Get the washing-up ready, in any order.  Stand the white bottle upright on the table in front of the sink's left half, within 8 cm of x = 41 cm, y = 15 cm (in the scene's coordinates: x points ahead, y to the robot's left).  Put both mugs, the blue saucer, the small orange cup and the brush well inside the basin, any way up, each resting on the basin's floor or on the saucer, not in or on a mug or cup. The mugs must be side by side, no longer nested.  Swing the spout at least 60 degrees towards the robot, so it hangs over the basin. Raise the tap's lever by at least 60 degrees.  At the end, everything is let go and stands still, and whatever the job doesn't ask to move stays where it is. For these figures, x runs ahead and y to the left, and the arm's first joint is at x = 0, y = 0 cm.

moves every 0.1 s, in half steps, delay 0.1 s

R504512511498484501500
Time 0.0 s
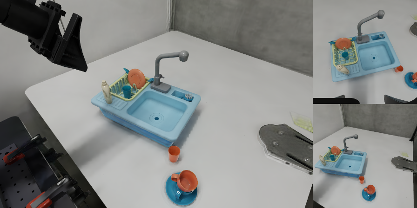C543 R454554342551568553572500431074

R508526523496468501500
R508538533494452502500
R508556535491446503500
R507560538489442504500
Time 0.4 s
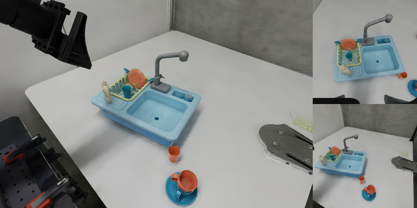C543 R455555345544567560581500441074

R505558538491440503500
R507556538492438503500
R509552537494438502500
R508550540494438502500
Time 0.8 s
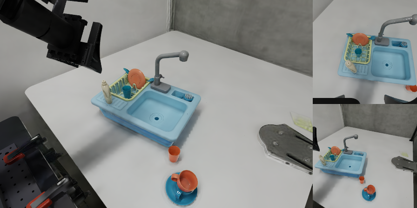C543 R457562350526570566593499464074

R507552538494438502500
R504556535494438502500
R506556534494438502500
R508556533494440502496
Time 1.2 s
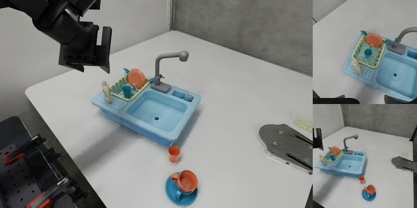C543 R458568356506572569600500492074

R510554535496440501500
R510554533498440501500
R511554530500440500500
R509556531500442500500
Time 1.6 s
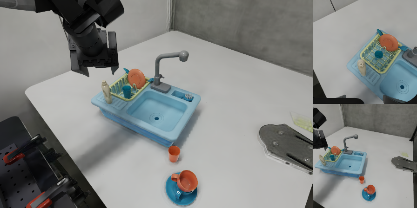C543 R459574361485575565598502521070

R509560531500444500500
R503564533502460499500
R497564533504474499500
R490560525501486502500
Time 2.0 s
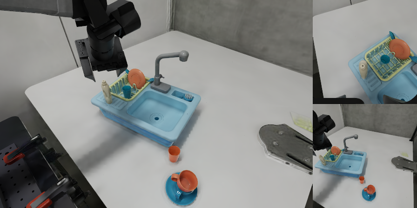C543 R461579365472575560591502541070

R480558522498490505500
R475564513493494509500
R473570508491496512500
R472574499488496515500
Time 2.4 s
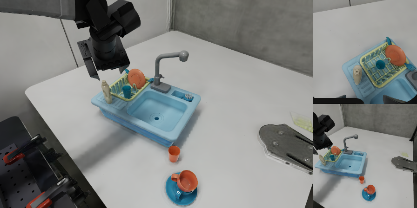C543 R462581370473574562589494545070

R471574497486498515500
R474574499488498515500
R474572499488498515500
R473566495488500515500
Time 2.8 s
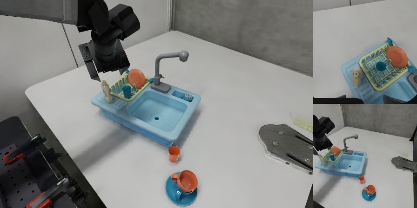C543 R462584372473573562588493546070

R473562490486500515500
R474558488486500515500
R474556488488500515500
R476556487488500515500
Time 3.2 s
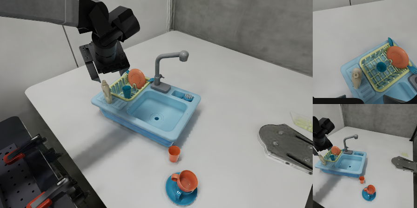C543 R462585372473573562588494546070

R476556487488500515500
R480546490489498512500
R485528495494498508500
R493508498
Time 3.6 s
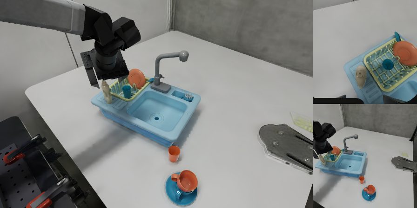C543 R460591371469575559589500546070

R496498499
hold
hold
hold
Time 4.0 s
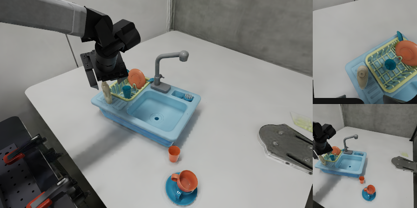C543 R459592371468575558588502547070

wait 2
R490508525503500497500
R477518549506502494500
R465526568508502493500
R458530566504504494500
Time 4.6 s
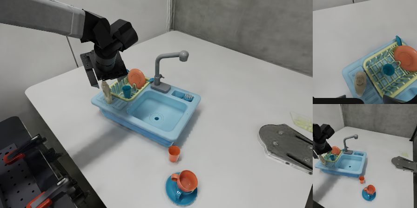C543 R457594377469573561588497548070

R475518538501508496500
R495514510497510499500
R509508495496510499500
R517502494497508497500
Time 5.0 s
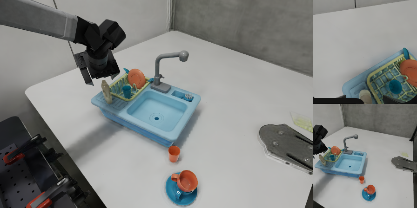C543 R450596384468571562587496549070

R515518495495506498500
R514534491492506501500
R509552490489504504500
R506564487487504507500
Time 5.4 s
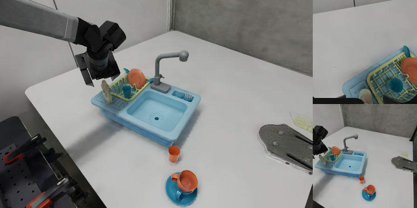C543 R450599384469572561588498548070

R507546491491504503500
R511522494496504499500
R514506497
R512504498
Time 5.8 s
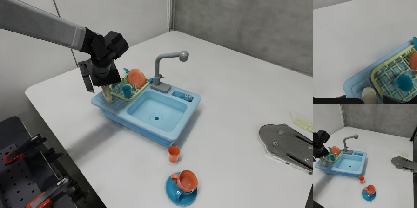C543 R449605382466574558588503547070

R512504498
R511504496
R509504495497502499460
R507504495497502499460
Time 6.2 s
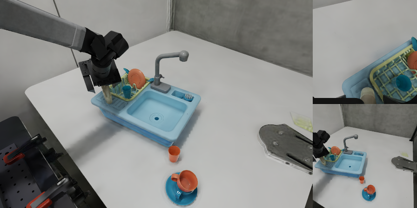C543 R450605383467574558588502547062

R508502497500502500460
R504502499500500500482
R502502499500500500491
R502502499500500500492
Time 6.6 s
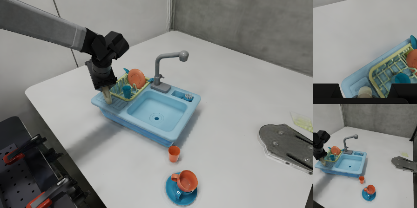C543 R450605382468575558589502546024

R502502499500500500492
hold
R504472505505500496490
R508442510511500490490
R487420494510504492490
R464398477510510492490
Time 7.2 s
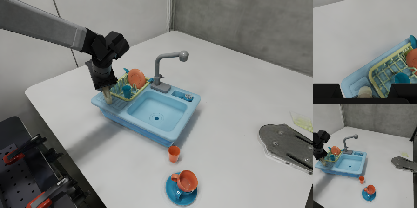C543 R450605382468575558589502546023

R452402473510526492490
R451422477510540492490
R443454476504548499490
R432482465496554508490
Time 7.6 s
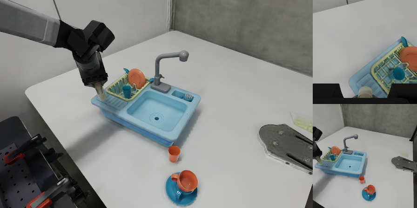C543 R446596377480573565594496534023

R436492463495558510490
R443488465496560508490
R453492474499558504490
R458500479503556503490
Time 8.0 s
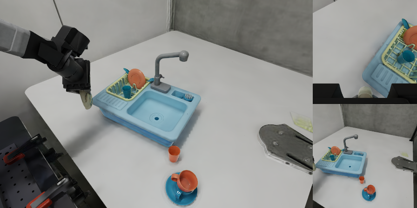C543 R436600370495576564600500508023

R471524485505542502490
R479544488504526501490
R485544495504514501490
R487558498503506501490
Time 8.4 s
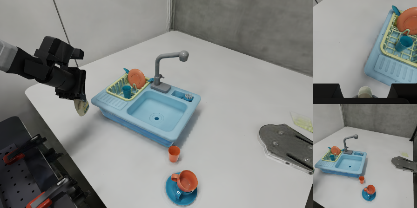C543 R432607368508575566599500488023

R485574499
R485574499
R483566500498498501490
R486550503
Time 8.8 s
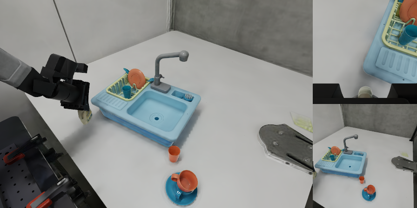C543 R432619367509574566599500486023

R485538505
R487532505
R487524507
R486518507
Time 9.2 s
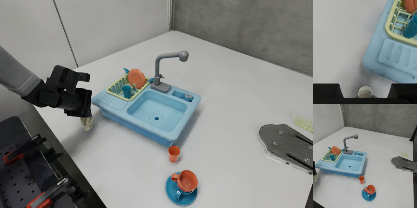C543 R432626367510574566599500486023

R486508507
R485506505
R484506503501496502490
R483508500
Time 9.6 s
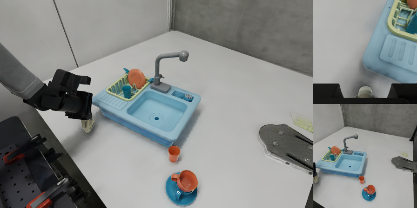C543 R432629367510575566599500486023

R482510498497498503490
R485506501
R487500505
R487500505
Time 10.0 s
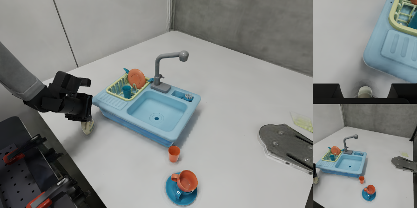C543 R432631366509575565599500486023

R487500505
R487500505
R485500505
R487500505
R489500504
R489500504
R489500504
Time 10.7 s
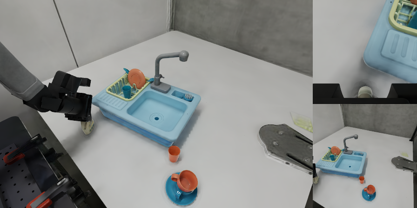C543 R432631366510576565599500485023

R489500504501496502528
R489500504501496502528
R489500504501496502520
R495496504
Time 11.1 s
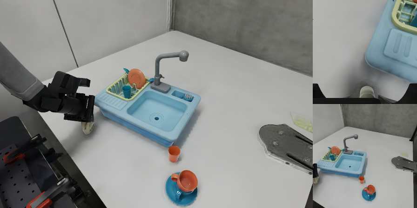C543 R431632366509576564599500486051

R497496503
R499496503
R494460470
R491424438
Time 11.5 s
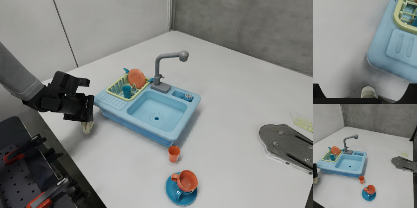C543 R430632366508577564599501486050

R516388439
R555362470514500493500
R585382493517500490500
R594406507517498488500
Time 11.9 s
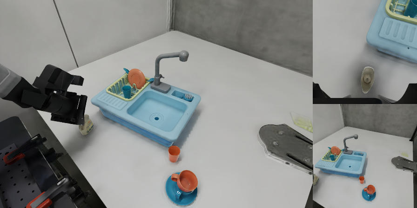C543 R429620353505580560599506484050

R601418515516496486500
R574434516512494487500
R573444502515504488500
R578452485514516493500
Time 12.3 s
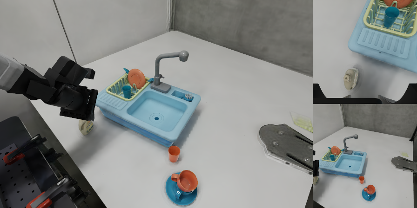C543 R440613351506579561598506482050

R587456469513526495500
R589454464513528495500
R588454462513526495500
R590454460513528495500
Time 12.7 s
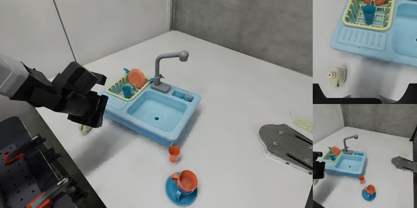C543 R450612344512578562595509470050

R573456474513520493500
R573460472513520493500
R576464464511524494500
R587466452509528497500
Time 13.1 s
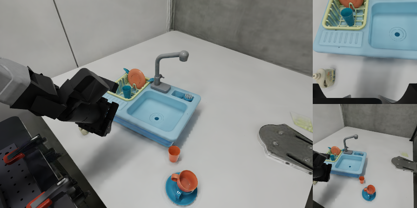C543 R459610337519576562590512458050

R572470464508522497500
R569476463508522497500
R572482457506524500500
R580484444507528502500
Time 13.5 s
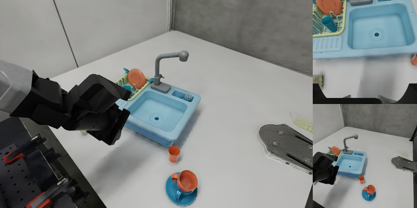C543 R468608330527575561584514447050

R570482458506522500500
R570480458506522500500
R572482453507524502500
R584482443507530502500
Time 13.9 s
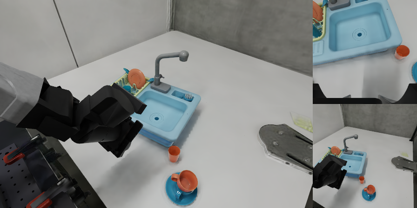C543 R477608322532574559575517437050

R568484452504524499500
R567482455504524499500
R571484449504526501500
R583484436505530502500
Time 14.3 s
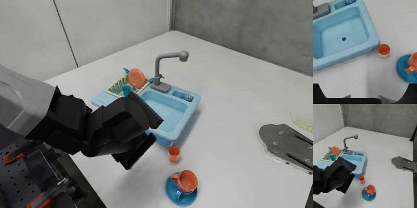C543 R485607315537574556567520429050

R570484447504524501500
R569484448504524501500
R570484447504526501500
R581486435504530501500
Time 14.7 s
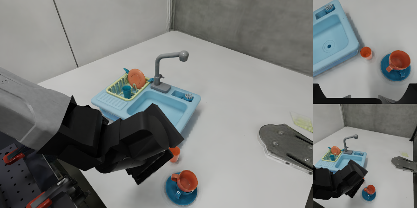C543 R495607307542575552555524420050

R567486444504526499500
R567488444503528501505
R569492444503532503505
R574494440501534504500
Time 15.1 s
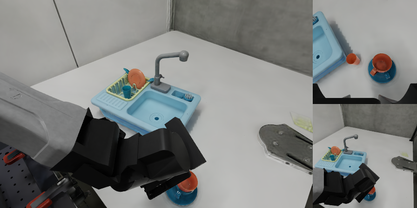C543 R504607300546574548544528415054

R556494448501528502500
R546506462497520499500
R540514475497512497500
R541520479497510497500
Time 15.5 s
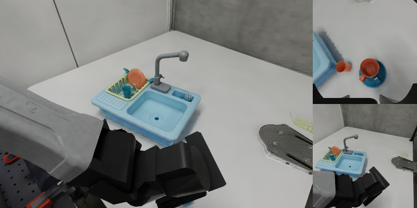C543 R510608295549575545534531411056

R541516479496508495500
R543508476495508493500
R543502476495508491500
R541500477495508491500
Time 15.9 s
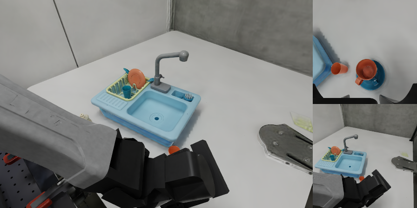C543 R512613295548576544532532411056

R539502478495506493500
R538504476495506493500
R534502477495506493500
R531496479495506493500
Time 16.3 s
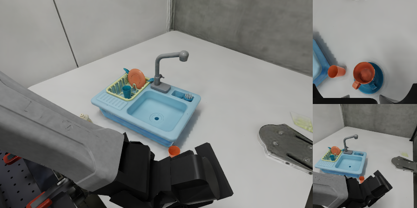C543 R515615294548576544531532410056

R530492477495506493500
R530488477495506491500
R528490477495506493500
R526490478495506493500
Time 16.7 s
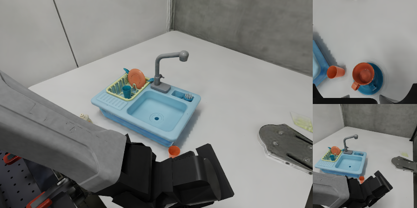C543 R515616294548576544531531410056

R520492480495506493500
R512496487497504497500
R504500494
hold
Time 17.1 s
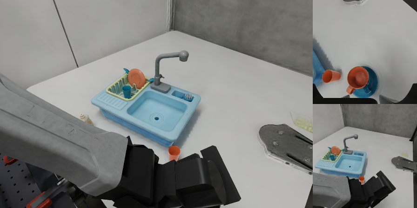C543 R518615292552575541530529409056

hold
R496502501
R496502501
R496502501
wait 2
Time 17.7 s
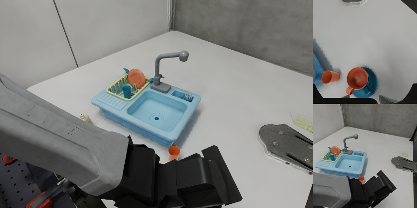C543 R519614292552575540530528409056

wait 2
R526510512501494496500
R552520522501490491500
R554522525501488491500
R548526527499486492495
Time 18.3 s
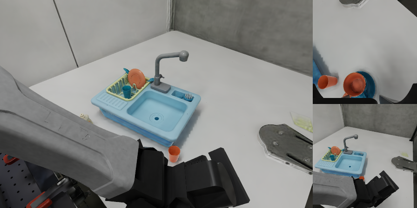C543 R524617291553575540530528409056

R551524535501482491495
R532530535500482494500
R504536530501486502500
R485542522500488506500
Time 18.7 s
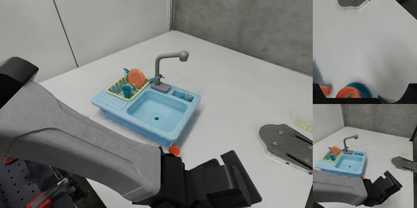C543 R531622293553574542534527410050

R485542518500490506500
R490526519501490502500
R495510517502492499500
R500498517501492497500
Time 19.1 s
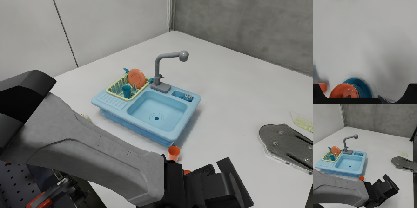C543 R528629294549576542533529410050

R500496517501492497500
R500496517501492497500
R500496517501492497500
R500496517501492497460
R500496513501494497460
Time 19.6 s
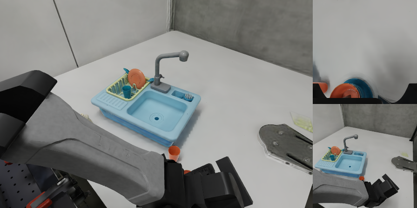C543 R528629294548576543534529411050

R500498506501496497465
R500498500499498498487
hold
hold
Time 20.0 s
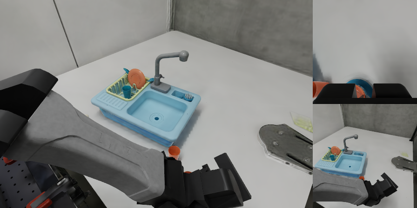C543 R528629296548575545537529412002

hold
R508476497500502494498
R516452498500502489498
R520430497499502485498
R527408497500502481498
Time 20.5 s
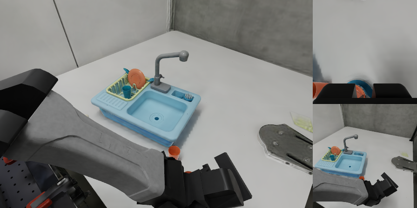C543 R529628296548575545538529412002

R518370502500502487498
R506342506500502494498
R503320509499502496498
R518350508500502487498
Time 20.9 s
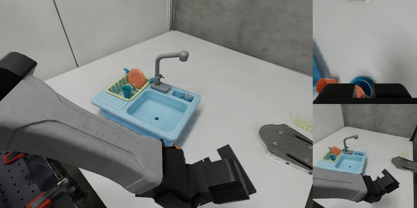C543 R527618296545577545536530412002

R512348511500502489498
R502394506
R503424503500504494498
R510442503499504492498
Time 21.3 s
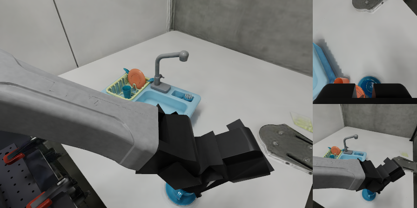C543 R527604298545577546537530412002

R505448502500504494498
R509448501499504492498
R509450501499504492498
R506454500499504492498
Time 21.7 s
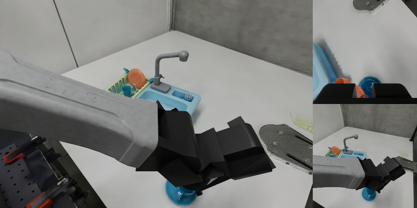C543 R527602298545577546537530412002

R508460499499502492498
R504476499
hold
R497512499
